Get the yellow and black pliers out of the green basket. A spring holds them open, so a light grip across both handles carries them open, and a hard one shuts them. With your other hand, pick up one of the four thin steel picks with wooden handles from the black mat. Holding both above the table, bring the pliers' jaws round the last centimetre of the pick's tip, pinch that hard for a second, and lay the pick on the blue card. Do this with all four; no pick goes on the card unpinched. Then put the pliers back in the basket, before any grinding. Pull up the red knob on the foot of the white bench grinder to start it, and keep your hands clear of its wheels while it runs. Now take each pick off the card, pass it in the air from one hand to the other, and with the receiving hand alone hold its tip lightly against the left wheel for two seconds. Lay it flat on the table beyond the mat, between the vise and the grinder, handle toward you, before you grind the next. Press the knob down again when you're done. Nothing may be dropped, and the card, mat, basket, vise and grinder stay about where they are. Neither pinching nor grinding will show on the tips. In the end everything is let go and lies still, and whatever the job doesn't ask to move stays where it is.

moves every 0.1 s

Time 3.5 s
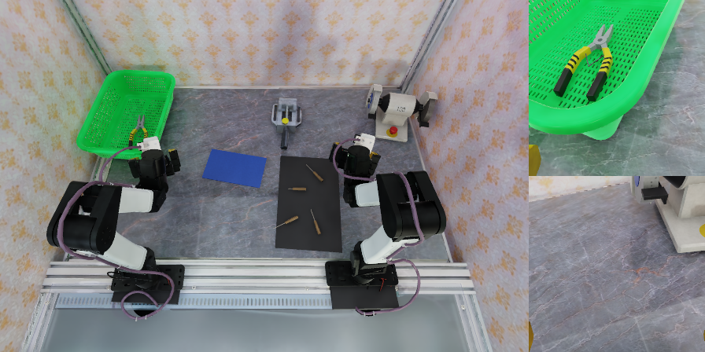C560 R574710395522540589596507473093 L409709389467542585594511532093

L501496498499500500500
L502493495498500499500
L504481489495501498500
L507468485494502497500
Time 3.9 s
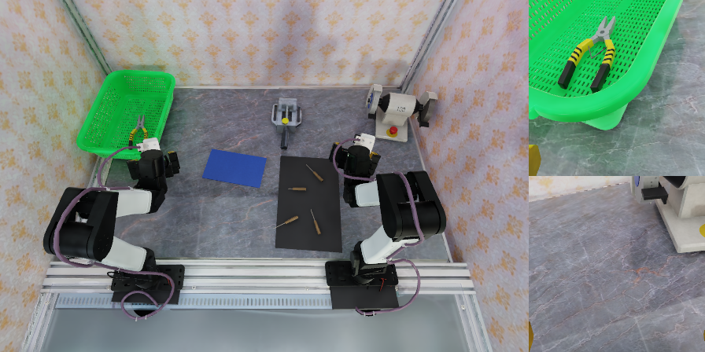C560 R574710395522540589596507473093 L409708386466545583594512532093

R496499498497497499493 L502461494488504494500
R492498496495493498493 L496464505480505491500
R482494491488484496474 L482480524469507488500
R473486488484476494478 L468497533462508487500
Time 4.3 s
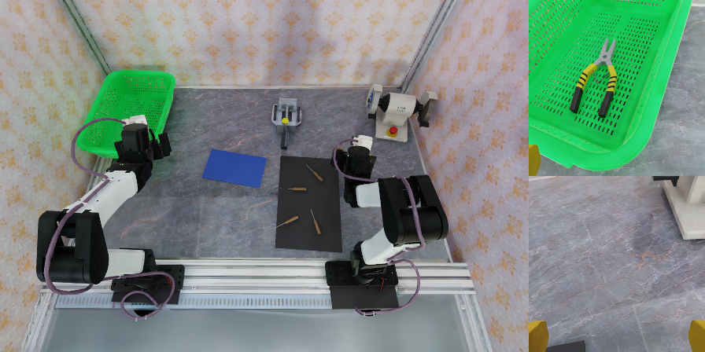C560 R572712392517547587598503480071 L404692393471557577595509529093

R465484485479469493469 L468513535458511486495
R462488481474465492480 L475519529458514486495
R462503471469462490480 L482517522462514486500
R463513463466460490490 L484512519466513486500
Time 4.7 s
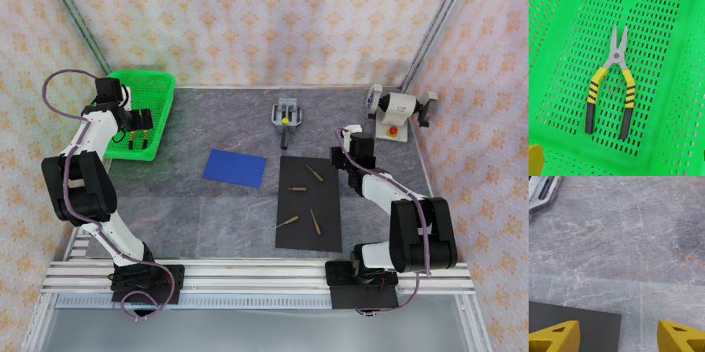C560 R562706390495564577599495511039 L392693411483582554598507520089

R466520456466460490493 L486523513467511487500
R468520455467460491500 L486535508467509488500
R472520458471464492500 L492548497470507490500
R476521461473468493500 L496554489473505491500
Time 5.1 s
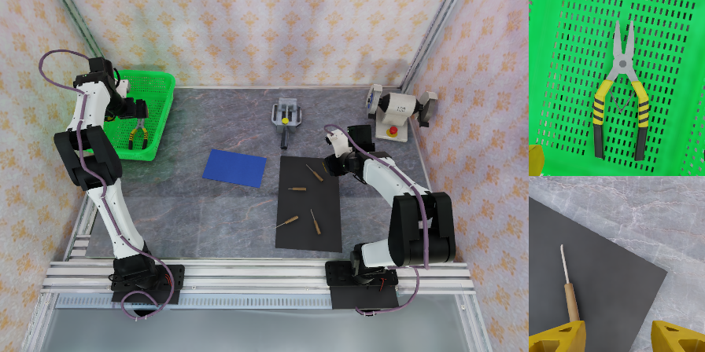C560 R555711380480584551589494545034 L385703420492594533599504513089

R480515467479475496500 L501542483479503493500
R485508475485481498500 L501527488486502495500
R490502483491488499500 L501511491492502496500
R492499489494492500500 L500502493495501497500
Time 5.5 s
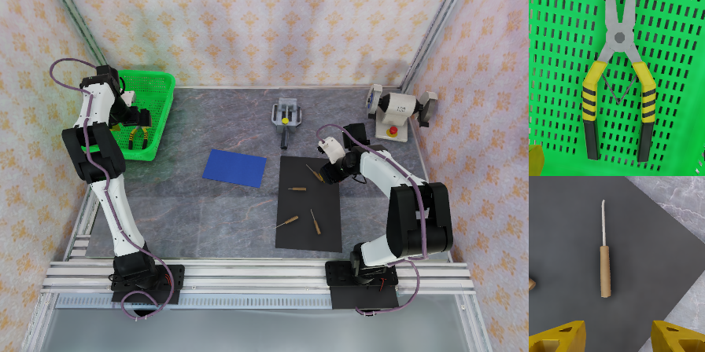C560 R552715374477591535581498559034 L385712418495598521599502511089

R493497493496494501500 L500501494496501497500
R493496496497496502500 L500502494496501497500
R494496497498496502500 L500504493496501497500
R494496498498497502500 L500505493496501497500
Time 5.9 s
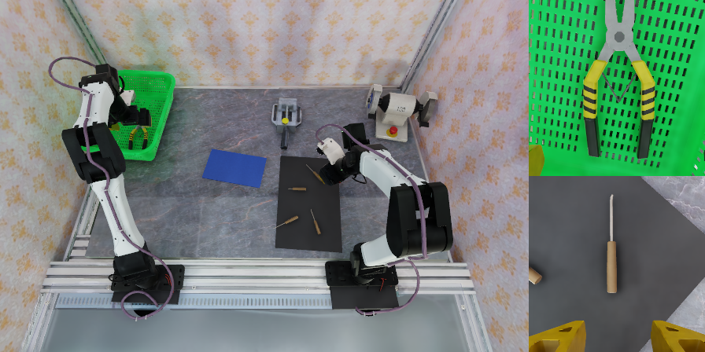C560 R552715373476591533579499561034 L385711418496598520599502510089

R495497498498497502500 L500504494497500498500
R496498498 L500503496
R498500498
hold
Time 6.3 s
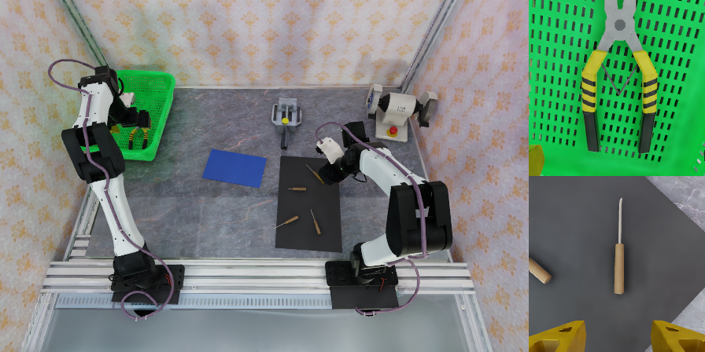C560 R551714373474591531578501563034 L385712416497598518599501510089

hold
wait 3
L500507501499500500500
L499515500497501500500
L498526500495501499500
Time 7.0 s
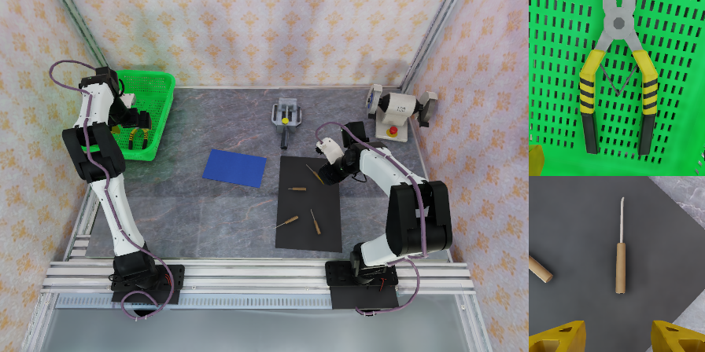C560 R550714373474591531578501563034 L385715416498599516600500510089

L498533499494501499500
L497533499494501500500
L497529499495501500500
L496522502
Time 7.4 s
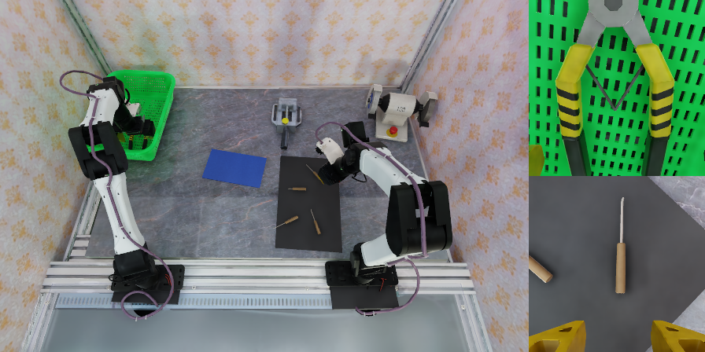C560 R550714373474591531578501563034 L385724415500600509600499509089

L496517503
L496512503
L496511502502500502500
L497511499
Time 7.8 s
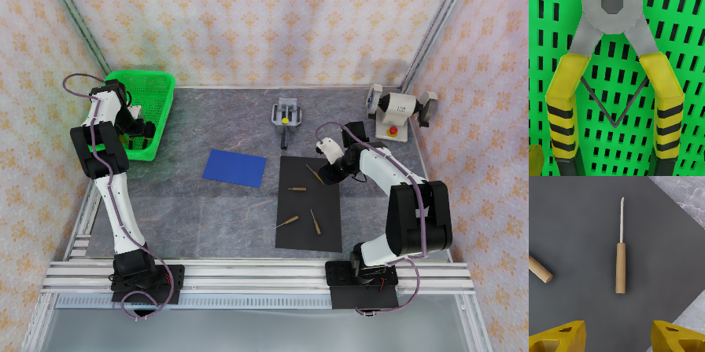C560 R550714373474591531578501563034 L385728416500600508600499508089

L498509498
L497505499
L497504499
L497504499
L497504499
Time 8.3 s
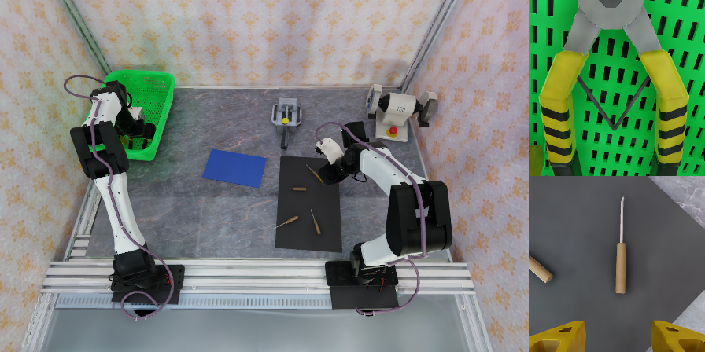C560 R550714373474591531578501563034 L385729416500600508600499508089

L497504499
L498504498
L498504498
L498504497
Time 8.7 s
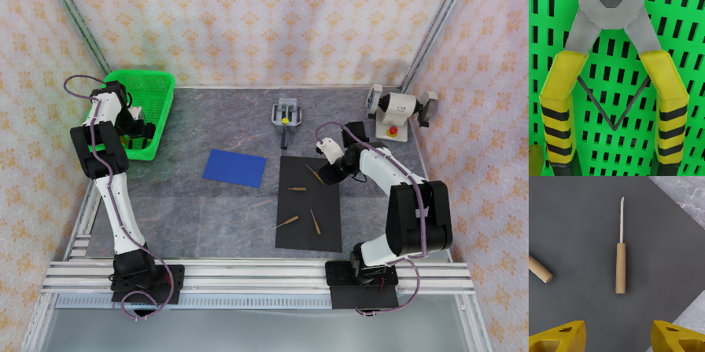C560 R550714373474591531578501563034 L385729416500600509600499508089

L498504497
L499504497500499501460
L499504497500499501460
L500500500
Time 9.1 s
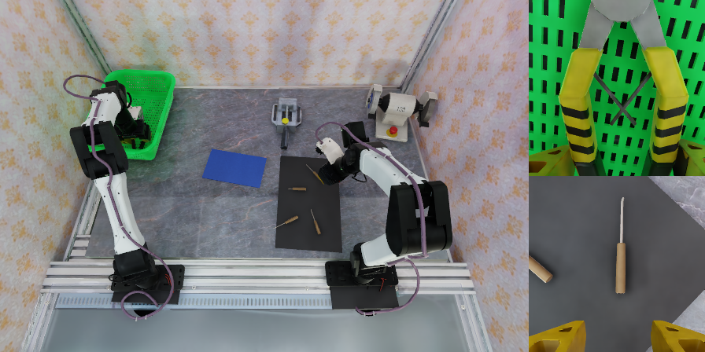C560 R550714373474591531578501563034 L384729416499600510600500509051

L500500500500500500520
L500500500500500500520
L500500500500500500512
hold
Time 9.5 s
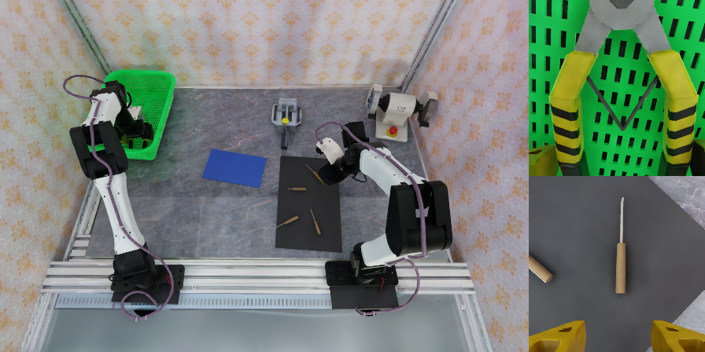C560 R550714373474591531578501563034 L384729416499600510600500509071

L501501499499500500460
L501501498499500500460
L501503497499500500460
L501504496499499500460
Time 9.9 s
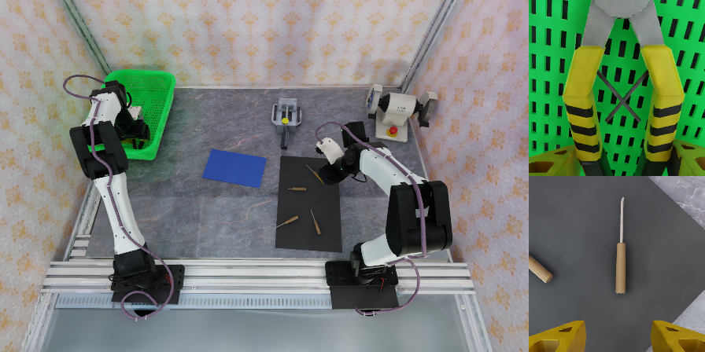C560 R550714373474591531578501563034 L384729416499599510600500509045

L501496497500499500460
L501488497500499500460
L500465501503500500490
L500441505507500501490
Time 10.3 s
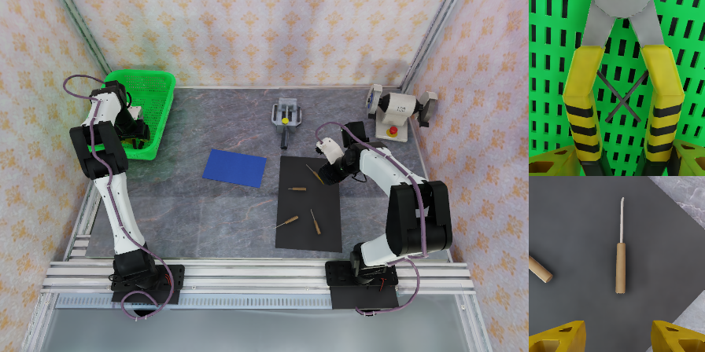C560 R550714373474591531578501563034 L384728416499600510600500509045

L499415507513500501490
L499395508519500502490
L506386499523502501490
L513385493525504500490
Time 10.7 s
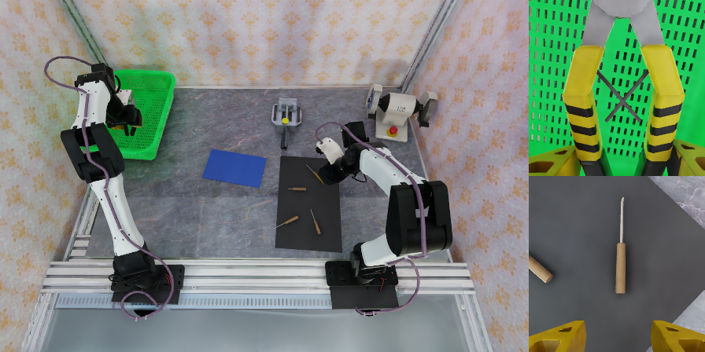C560 R550714373474591531578501563034 L384711418498598520600501509045

L530412478523510495490
L544445465519515492490
L552473460516520489490
L555480467518522489490
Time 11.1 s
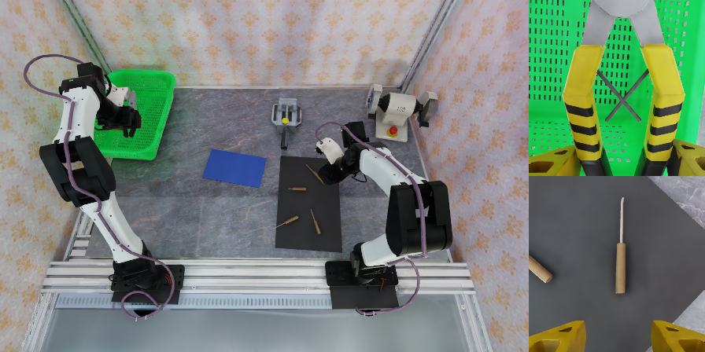C560 R550714373474591531578501563034 L395694402509594532600491497045

L556477474521523489490
L558472475523524489490
L562470474524525489490
L564471472524526488490
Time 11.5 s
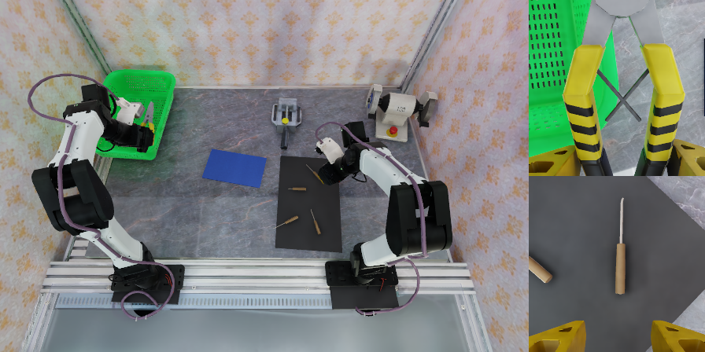C560 R550714373473591531578501563034 L410693389527588539595481477045

L564474469523526487490
L563476468522526487490
L565480465523528486490
L567484462523530484490
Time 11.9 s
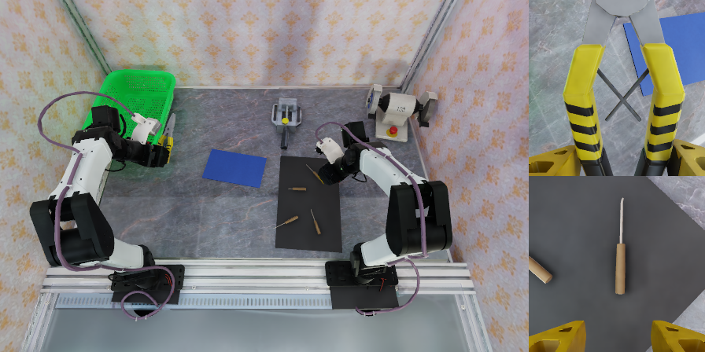C560 R550714373473591531578501563034 L427693375547578541585474453045

L567491460524533482490
L567496459526536480490
L566502459527539478490
L566504459529541476490
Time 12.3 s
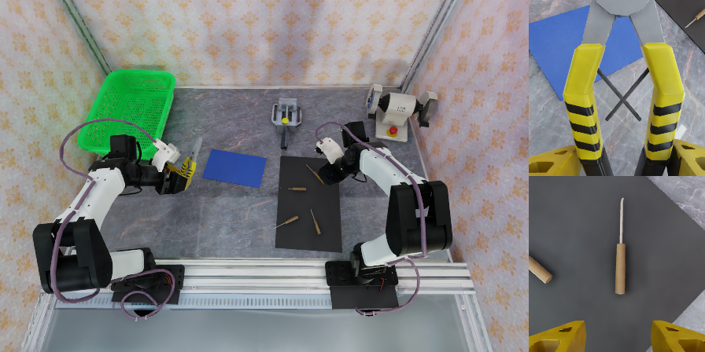C560 R550714373474591531578501563034 L444700359571563531560469427045

L564505460530541475490
L562505460532541474490
L558506461531541473490
L555508463530540473490
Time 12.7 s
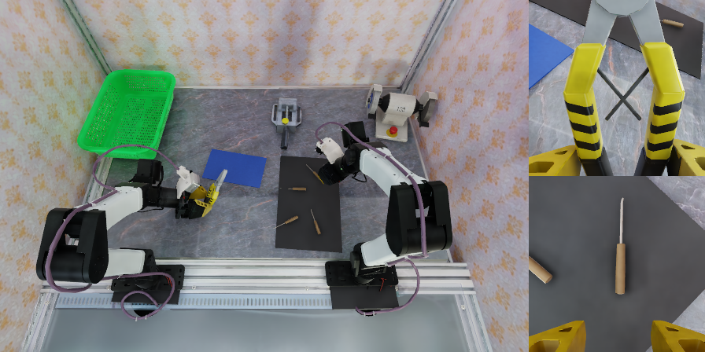C560 R550714373473591531578501563034 L462710344590542508521474406045

L546502470528534475490
L538496476526528477490
L527488485522520480490
L521487489518516483490
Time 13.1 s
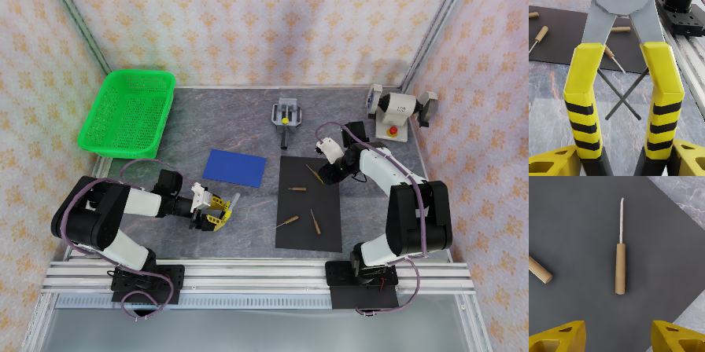C560 R550714373473591531578501563034 L472715337595528491494489401045

L513486492513511487490
L509486493509508490490
L506487493506506492490
L505488492503506494490
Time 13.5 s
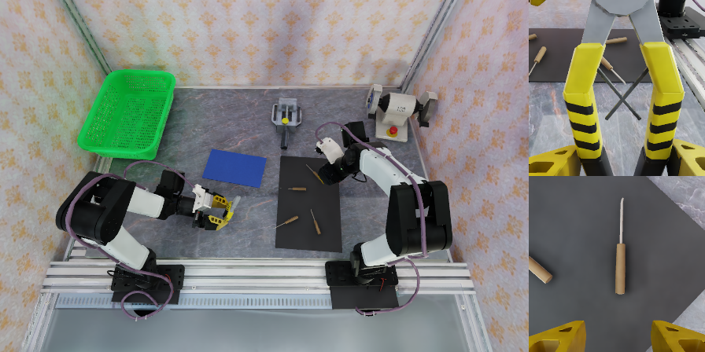C560 R550714373474591531578501563034 L474714337596524490490497401045

L504489491502506494490
L504490491501505495490
L503491492500504495490
L502493495500503497490
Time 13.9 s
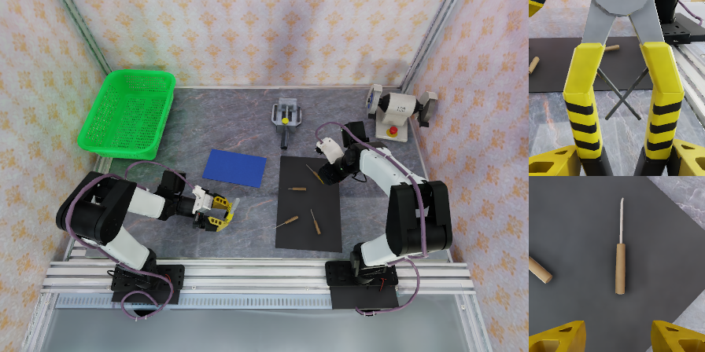C560 R550714373474591531578501563034 L475713335597521486486499401045

L501495497
L501497499
L500498500
hold
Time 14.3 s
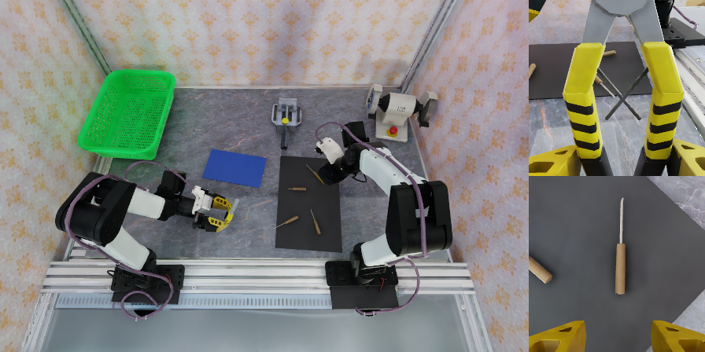C560 R550714373474591531578501563034 L475711335597519485485500401045

hold
hold
hold
hold
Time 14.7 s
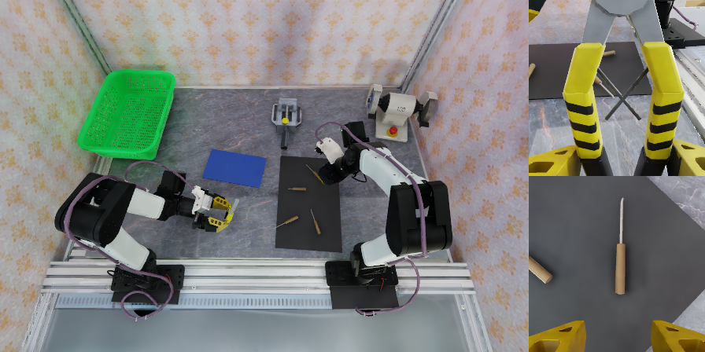C560 R550714373474591531578501563034 L475711334597520485485499401045

hold
L500500502
L500500502
L500500502
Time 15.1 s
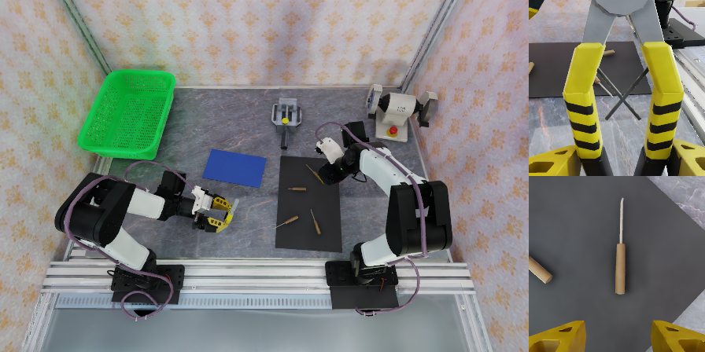C560 R550714373474591531578501563034 L475712334597520485485498401045

R497505503 L500500502
R495511506500501500500 L501500502
R492519511 L500500502
R489524513 L500500502
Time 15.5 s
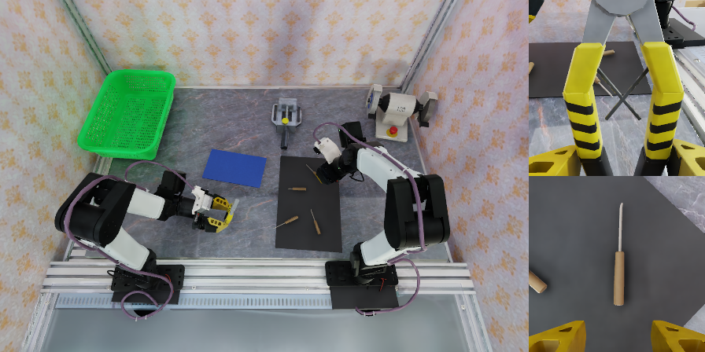C560 R549717375473591531578501563034 L475712334597520485485498401045

R489527515501502500500 L500500502
R489527515501503500500 L500500502
R492524512501503500500 L500500502
R494521508 L500500502
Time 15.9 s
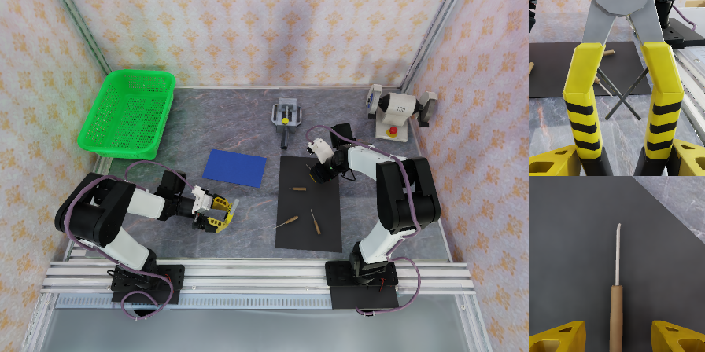C560 R546725380474591531578501563034 L475712334597520485485498401045

R497518503 L501500502
R499517498 L501500502
R501516492 L500500502
R502517488
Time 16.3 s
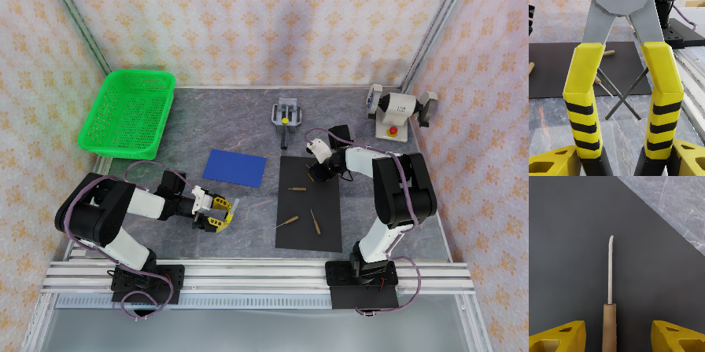C560 R545727382474590533579500562034 L475711334597520485485498401045

R502514488
R501511490
R501510491
R501510491497501499500
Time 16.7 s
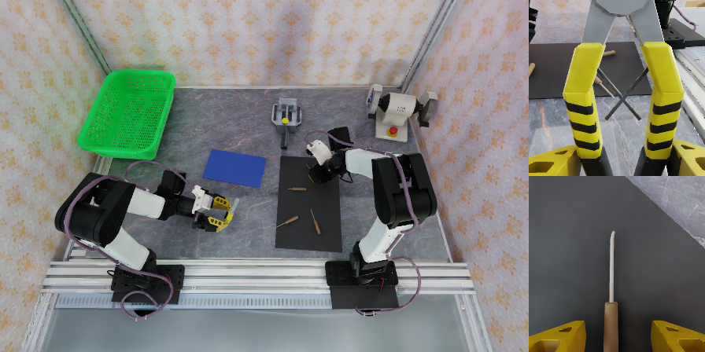C560 R545728381474590534579500562034 L475711335597520485485498401045

R501510490497501499500
R501510490497501499500
R501509491497501499500
R501505495
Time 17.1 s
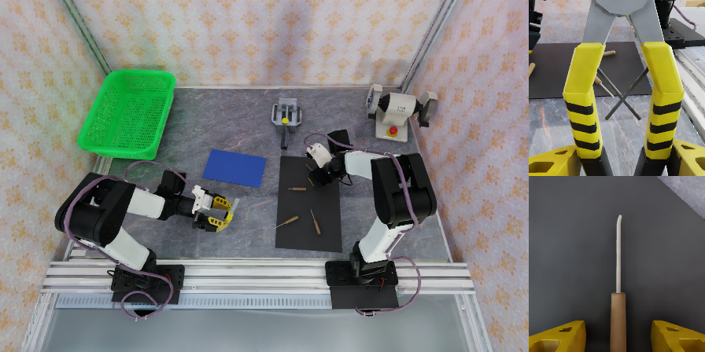C560 R546730379475591532579500561034 L475711335597520485485498401045

R500502498
R500502498
R500502498
R500502498
R500502498
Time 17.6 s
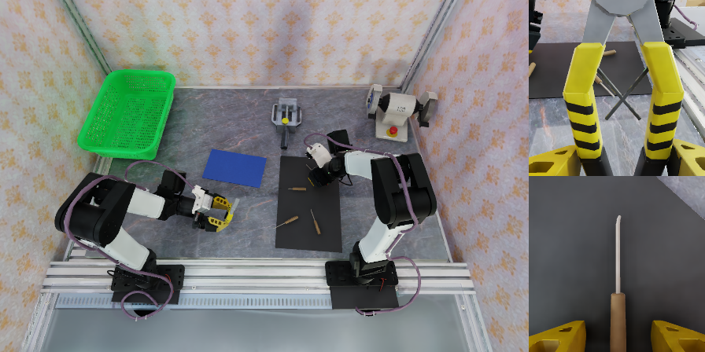C560 R546730379475591533579500561034 L475711335597520485485499401045

R500502498499500500466 L500500500500500500514
R500502498499500500466 L500500500500500500514
R500503496498500500487 L500500500500500500513
R500502496499499500494
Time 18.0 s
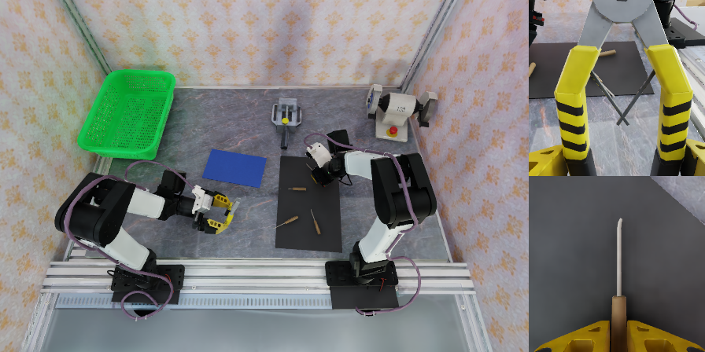C560 R546730380475591533580500561007 L475711335597520485485499401059

R500502496499499500494
R500502496499499500494
R500495497501499501494
R500487497503499501494
R497468494502494501494
R494449491500489501494
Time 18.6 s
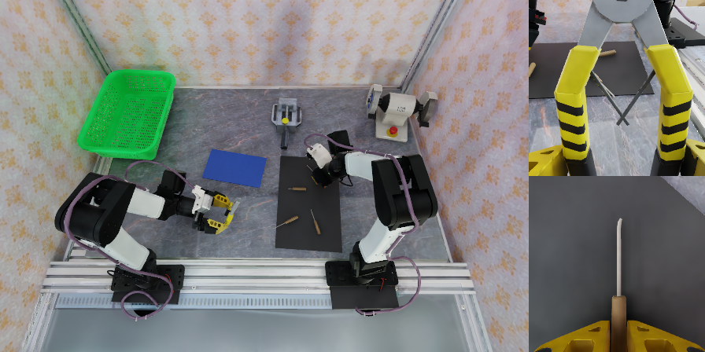C560 R546729378475592532579500561007 L475711335597520485485499401059

R481433476501483502494
R467423464503478504494
R458427444502475504494
R457434434499474504494
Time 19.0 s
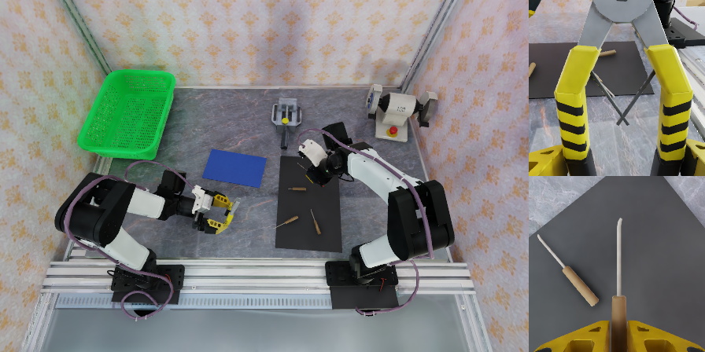C560 R536710368468590529565499576007 L475711335597520485485499401059

R459438433499475504494
R461438434499477504494
R462437434499478504494
R464436434499479504494
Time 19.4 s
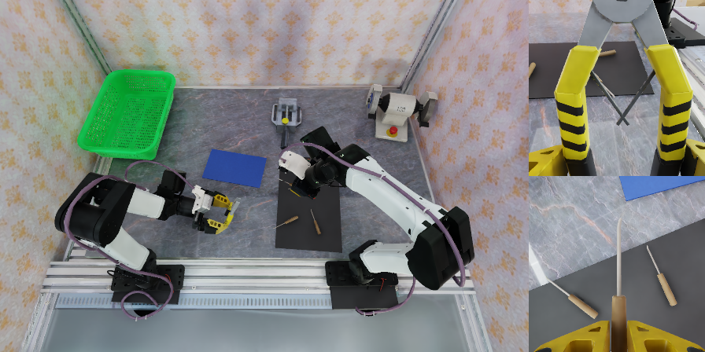C560 R521694349459589519541499591007 L475711335597520485485499401059

R463439438499481504494
R463443441500482503494
R463459461500487503494
R462474481500491502494
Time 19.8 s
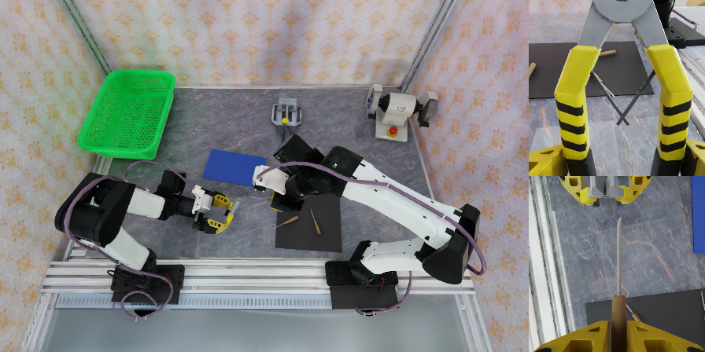C560 R505680331452587508518501598008 L475711335597520485485499401059

R471490498500496500494
R478493504
R487486504503499503494
R491480505504500506494
